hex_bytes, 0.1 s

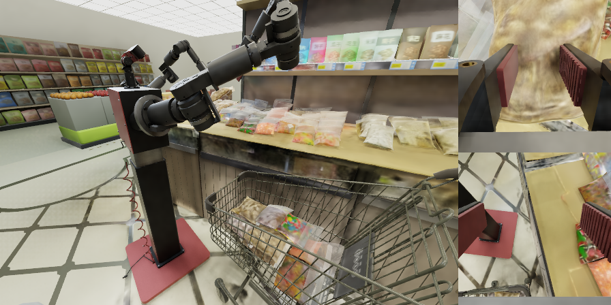R 15 24 1007, -44 79 43, 69 0 72, 83. L -80 101 1366, 58 81 2, -2 4 -100, 34. Camera 360, 0 40 91, 100 0 0

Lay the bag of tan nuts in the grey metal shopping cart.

80080080080080080000B908AB38AE6D2832975FFF
